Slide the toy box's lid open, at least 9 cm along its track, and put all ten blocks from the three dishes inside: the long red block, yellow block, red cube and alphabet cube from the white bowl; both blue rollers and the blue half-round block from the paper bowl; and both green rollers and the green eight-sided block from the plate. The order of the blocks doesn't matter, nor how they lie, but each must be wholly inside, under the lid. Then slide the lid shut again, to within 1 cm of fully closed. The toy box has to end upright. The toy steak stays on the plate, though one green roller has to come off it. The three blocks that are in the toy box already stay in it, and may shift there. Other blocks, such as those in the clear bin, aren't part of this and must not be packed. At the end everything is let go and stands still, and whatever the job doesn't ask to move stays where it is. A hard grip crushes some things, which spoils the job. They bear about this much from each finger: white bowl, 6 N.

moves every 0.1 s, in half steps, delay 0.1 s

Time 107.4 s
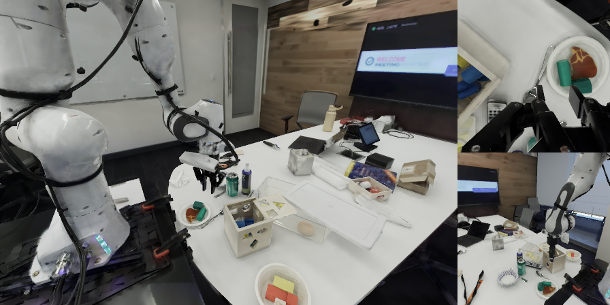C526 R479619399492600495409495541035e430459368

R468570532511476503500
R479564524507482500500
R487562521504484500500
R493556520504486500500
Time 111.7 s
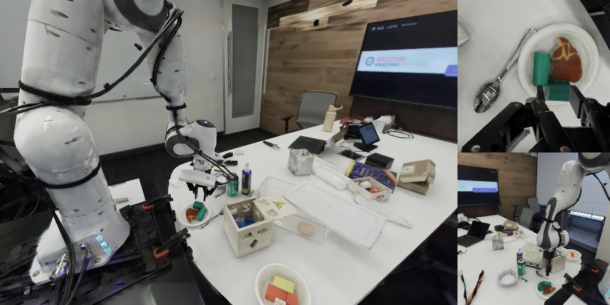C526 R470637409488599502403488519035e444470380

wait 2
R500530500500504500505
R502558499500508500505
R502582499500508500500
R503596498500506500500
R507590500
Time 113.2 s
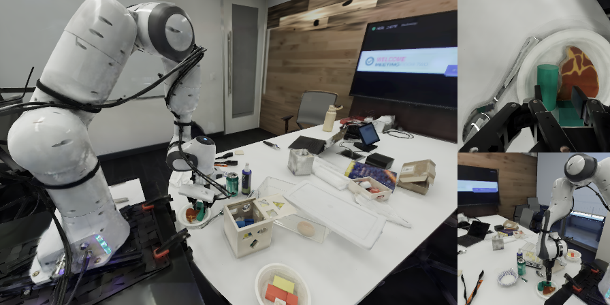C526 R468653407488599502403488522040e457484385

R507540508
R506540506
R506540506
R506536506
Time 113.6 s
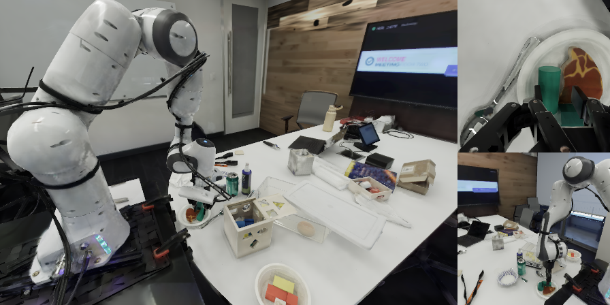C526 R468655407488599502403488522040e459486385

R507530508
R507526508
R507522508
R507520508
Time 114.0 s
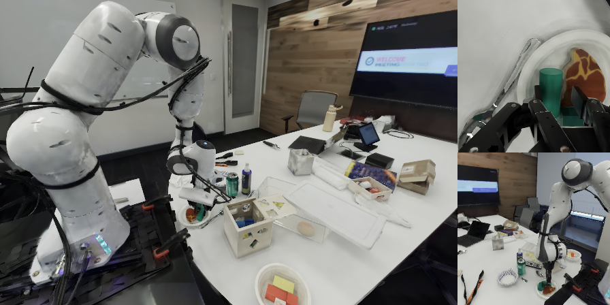C526 R468657407488599502403488522040e460488386

R507520508
R506518506
R504516502
R501510502
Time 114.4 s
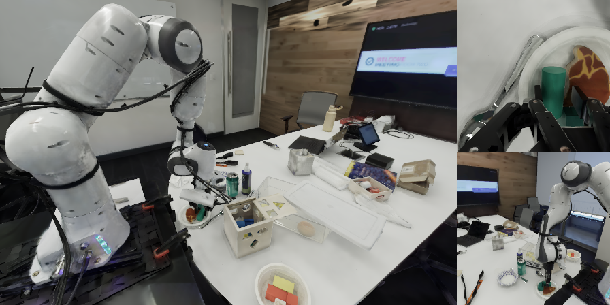C526 R469659408488599502403488523040e462489385

hold
hold
R500496500
hold
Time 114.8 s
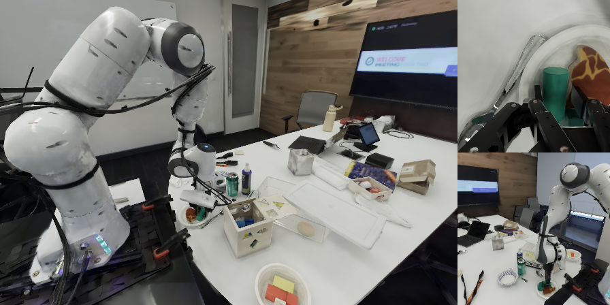C526 R469659408488599503403488523040e463491385

hold
R501496497
R501496497
R501496497
R501496497
R501496497
R501496497
R501496497
R501496497
R501496497
R499496498
R499496498
R499496498500502500460
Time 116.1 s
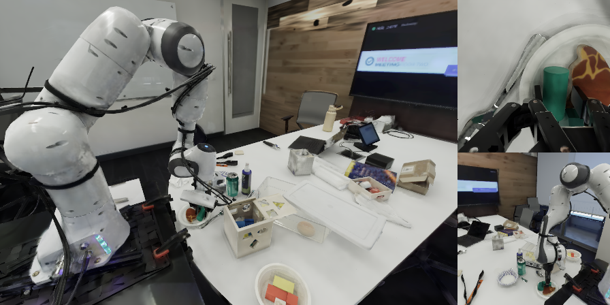C526 R469659408488599503403488522040e463491385

R499498498500502500460
R497498499500502500464
R497500499500500500473
R498500501500500500473
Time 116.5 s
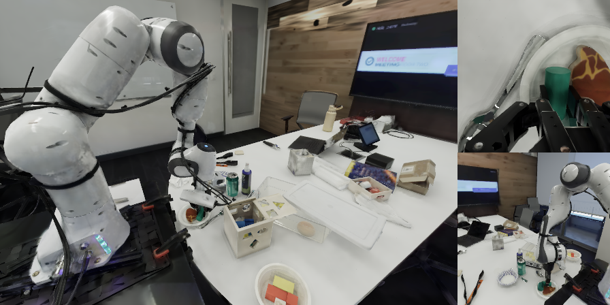C526 R469659408488599503404488523028e462490385

R498500501500500500473
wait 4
R501454502
R501410502
R505368497500506500490
R508340493498510501490
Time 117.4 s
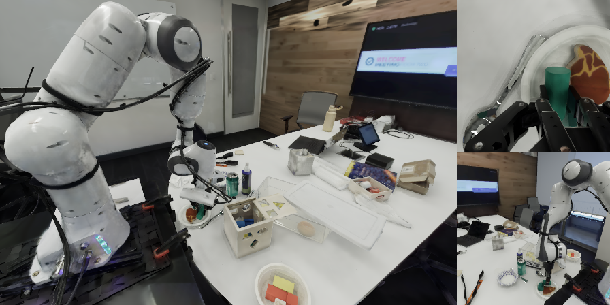C526 R470653408489599503404488524028e457483383

R514330485497514499490
R521330476497516499490
R526358469498520501490
R532386463498524501490
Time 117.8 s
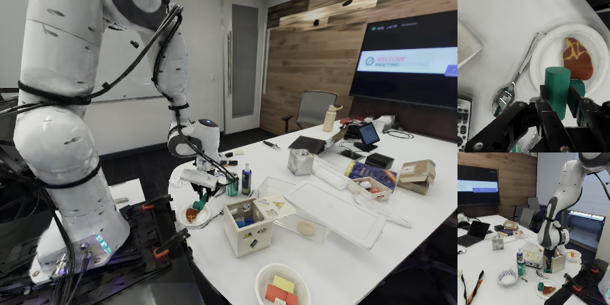C526 R476630406491600502406490532028e441467375

R539420459498534501490
R545446458497542499490
R552466458496546498490
R559478459495548499490
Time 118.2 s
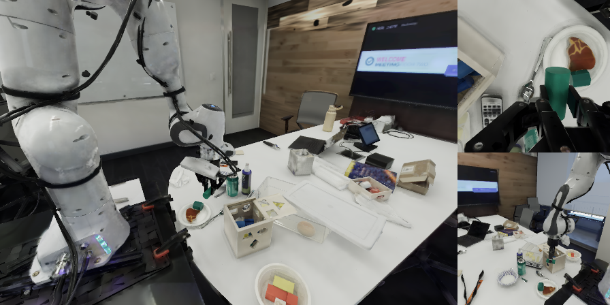C526 R483620399493600503414492550028e434460366

R568490458495550499490
R576496456495550499490
R561500474497534499490
R566504471496534500490
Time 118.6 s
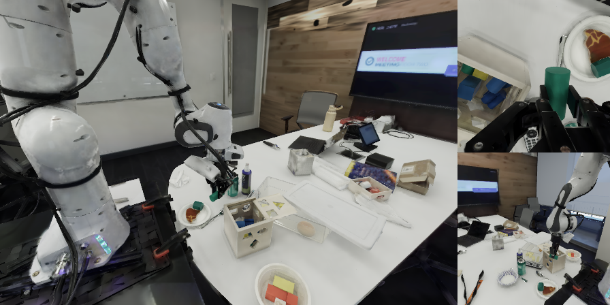C526 R492618391496600503428495569028e434459364

R573510467495538499490
R563512473496530500490
R569516467495530499490
R568516470496530500490
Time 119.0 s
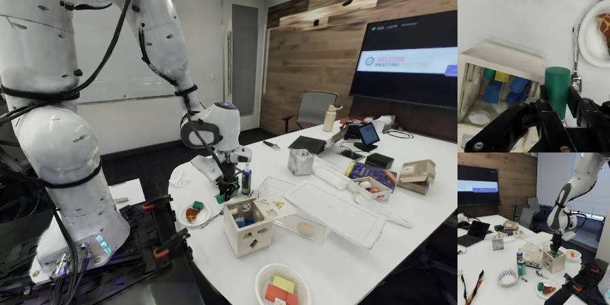C526 R499617386498600502440497580028e436460364

R568516470496530500490
R555514479496522500490
R550514482497520502490
R543514487497518502490
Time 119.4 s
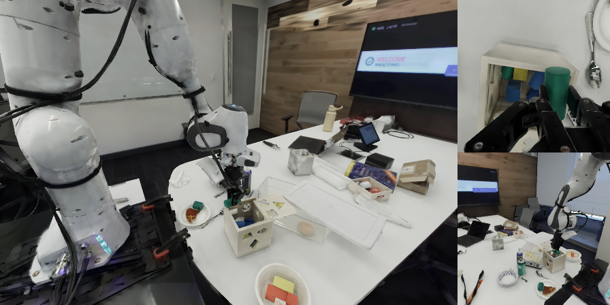C526 R505618382499600501451499587028e439461365

R541514488497518502490
R540514489497516502490
R538512490498514501490
R536512491498512501490
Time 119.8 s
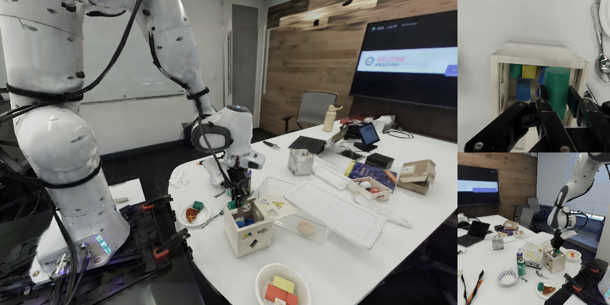C526 R509618380500600500458500591028e440462366

R534512492498512501490
R534512492499512503490
R531512494499510503490
R526512497499506503490
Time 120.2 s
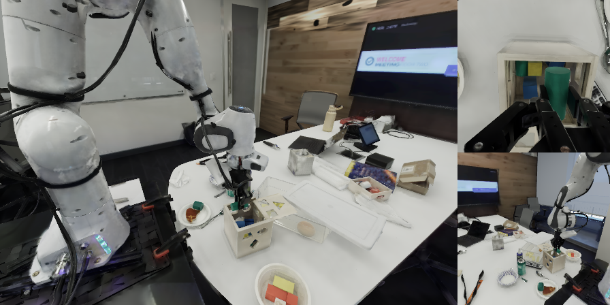C526 R511619378500600500462500593028e441463366

R521510500
R517510502
R516510504
R516510504
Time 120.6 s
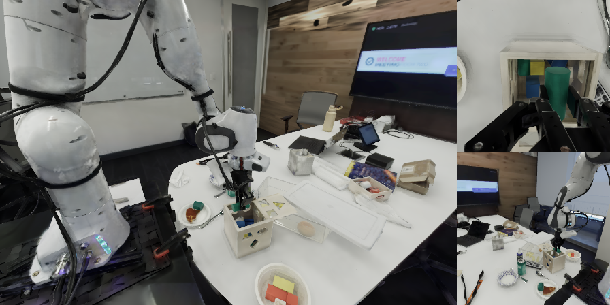C526 R512619378500600499463501593028e442464367

R515510503
R512508500
R506506499
hold
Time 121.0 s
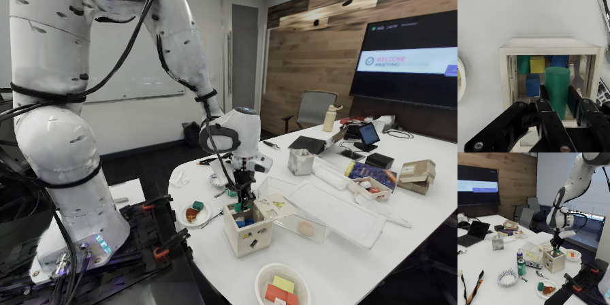C526 R514620378499600499465501594028e443465368

hold
R497496499
R498496501
R498496501
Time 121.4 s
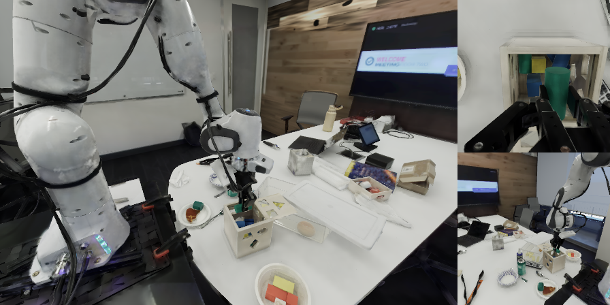C526 R514620378499600499464501593028e444465369

R497496502
R497496502
R497496502
R498496501
R498496501
R498496501
R497496502
R497496502
R496498500
R497498499
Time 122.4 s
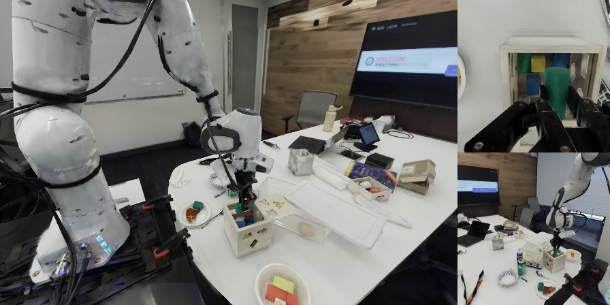C526 R514620378499600499464500593028e444465368

R496500498
hold
hold
hold
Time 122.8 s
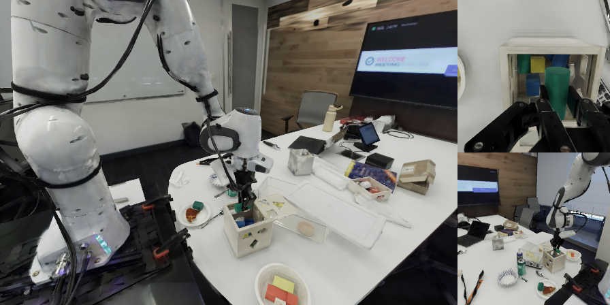C526 R514620378499600499464500593028e444465368

hold
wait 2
R503528501
R505556501
R503582501
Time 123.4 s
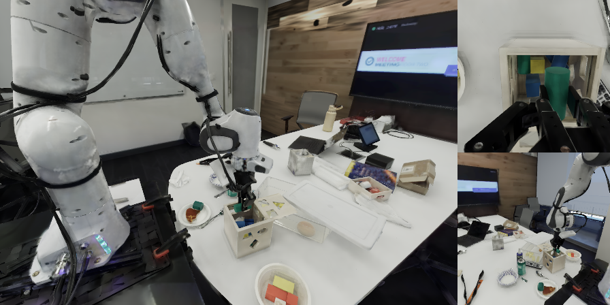C526 R513621379498600501464499593028e445466369

R505596497
R510586497
R512578497
R514568501
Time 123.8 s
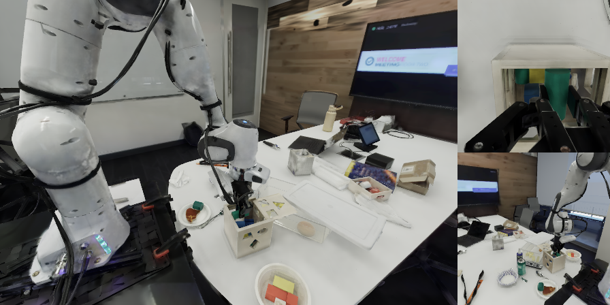C526 R511630377498600500464499593028e450470371

R515554503
R514548504
R511546503
R509544504
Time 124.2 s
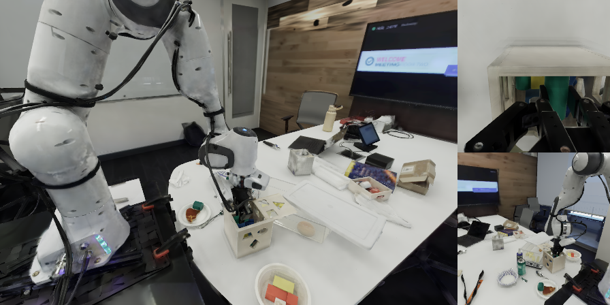C526 R511635377498600500464500593028e454473373

R508544502
R508540502
R508540502
R506540503
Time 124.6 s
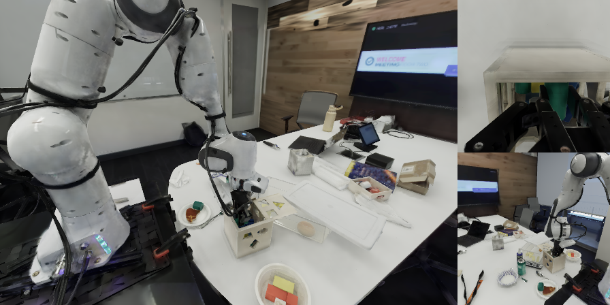C526 R511638377498600500464500593028e457475373

R506540503
R506536503
R506530503
R506526503
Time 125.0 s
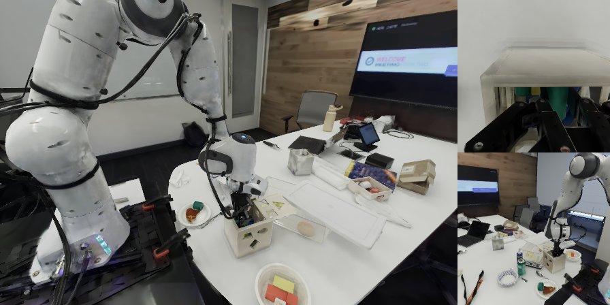C526 R511640377498600500464500593027e458477373

R507524505
R506522506
R507522505
R506522503
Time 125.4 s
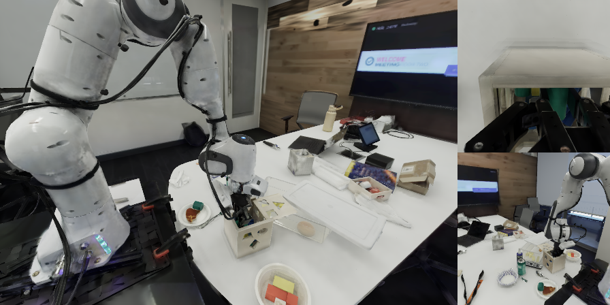C526 R511641377498600500464500593027e459478373

R505516501
R504510500
hold
R501496502
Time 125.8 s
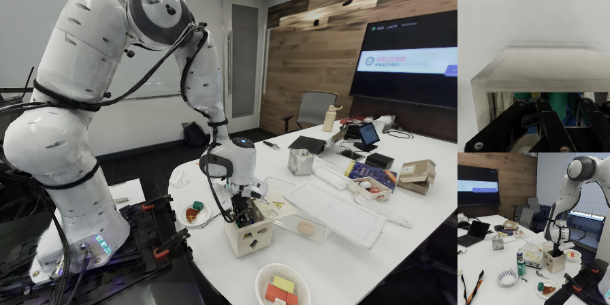C526 R512644377499600499464501593027e461480374

R501494502
R498494501
R498494501
R496494500
R497494499
R497494499
R496494500
R497494499
R496494500
R496496500
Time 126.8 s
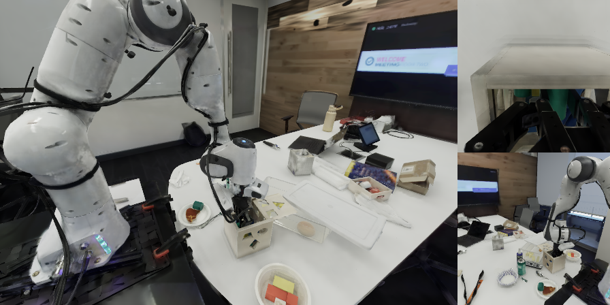C526 R512643378499600499464500593027e461480374

R495496499
R495498499
hold
hold
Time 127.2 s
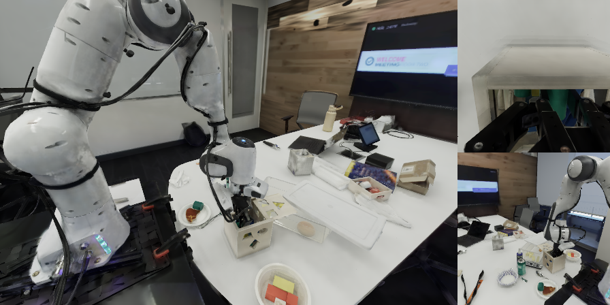C526 R512643377499600499464500593028e461479374

hold
hold
hold
R501500502500500500514
R501500502500500500508
